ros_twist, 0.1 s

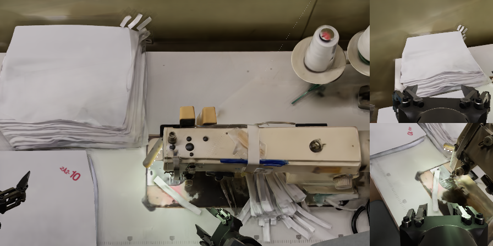R 325 -73 90, 51 40 -76, 81 -53 26, 44. L 413 337 210, 77 -22 -60, -26 -97 1, 89. Camera 114 -30 1335, 33 0 -94, -1 -100 0

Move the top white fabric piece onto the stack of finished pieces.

right_twist: {linear: {x: -0.004, y: -0.022, z: 0.031}, angular: {x: -0.05, y: -0.02, z: -0.09}}
right_gripper: {position: 0.050}
left_twist: {linear: {x: 0.000, y: 0.000, z: 0.000}, angular: {x: 0.00, y: 0.00, z: 0.00}}
left_gripper: {position: 0.089}
